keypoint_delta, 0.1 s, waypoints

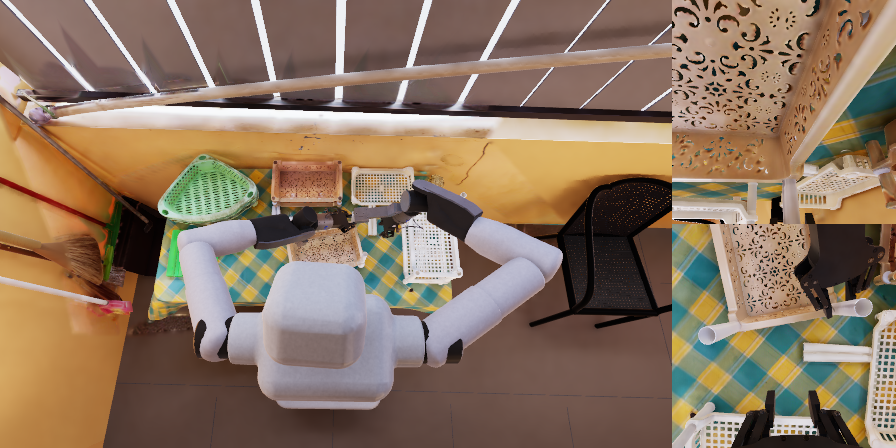R 174 1120 348, -21 98 -1, -2 0 100, 31. L 74 1207 408, 65 71 28, -40 0 92, 26. Camera 1309, 1 95 31, 100 -1 0

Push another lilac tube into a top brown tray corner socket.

R500499499501501496500500505 L480480490498500504502500496
